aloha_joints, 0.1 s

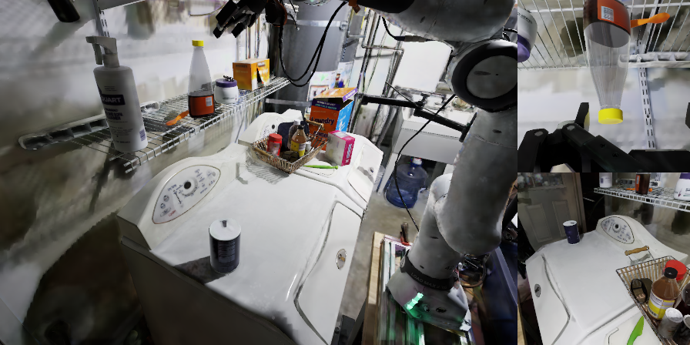R joints 2 0 -6 -80 1 125 0, 700 -42 573, 71 -2 -71, 4 100 1, 84. Camera 260 658 619, 34 -78 -52, -90 -43 5
[0.039, 0.005, -0.098, -1.388, 0.017, 2.188, -0.001, 1.00]

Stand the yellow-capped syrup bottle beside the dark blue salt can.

[0.010, 0.205, -0.114, -1.064, 0.033, 2.044, 0.001, 1.00]
